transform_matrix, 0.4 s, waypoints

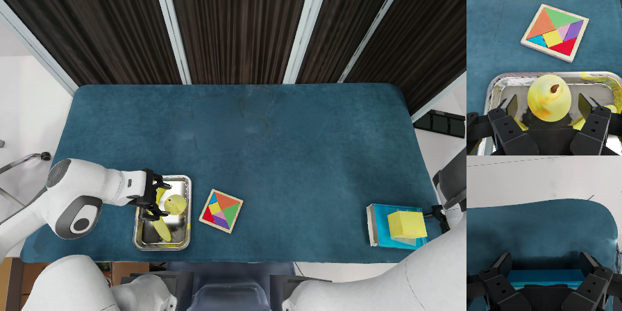R 227 -661 18, 0 1 -100, -100 5 0, 85. L 290 209 85, 4 -52 -85, -100 -7 0, 75. Camera 104 -12 877, 40 1 -92, 3 -100 0
right matrix: -0.051 -0.999 -0.004 0.227 -0.999 0.051 0.008 -0.661 -0.007 0.004 -1.000 0.018; gripper: 0.085
left matrix: 0.062 -0.997 0.036 0.290 -0.850 -0.071 -0.522 0.209 0.523 0.002 -0.852 0.085; gripper: 0.075

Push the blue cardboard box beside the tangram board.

right matrix: -0.049 -0.999 -0.009 0.229 -0.999 0.049 0.011 -0.622 -0.011 0.010 -1.000 0.019
left matrix: 0.057 -0.998 0.039 0.288 -0.848 -0.070 -0.525 0.230 0.526 -0.003 -0.850 0.133
